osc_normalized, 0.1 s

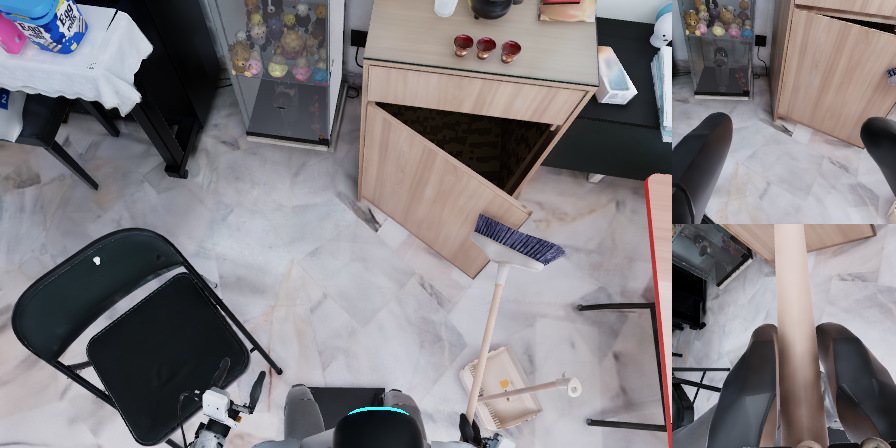R 61 -261 646, 85 7 -53, -29 -77 -57, 18. L 165 242 811, 91 -33 -23, -29 -94 18, 69. Camera 75 39 1869, 37 1 -93, 0 -100 -1

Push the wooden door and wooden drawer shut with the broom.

[0.038, -0.010, -0.003, -0.015, -0.004, 0.001, 1.00, 0.000, 0.000, 0.000, 0.000, 0.000, 0.000, -0.99]
